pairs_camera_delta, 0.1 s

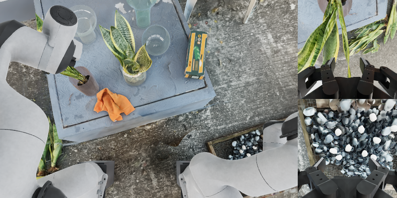R 643 319 1173, -8 29 95, 28 93 -26, 85. L -399 -141 800, -53 25 81, -6 94 -33, 50. Camera 1406, -2 -26 -96

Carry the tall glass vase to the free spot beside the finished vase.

R: position x=+0 y=+0 z=+0 rotation rx=+0.0 ry=+0.1 rz=+0.0 | L: position x=-9 y=+6 z=+10 rotation rx=+1.6 ry=-1.5 rz=+0.3 grip=+1
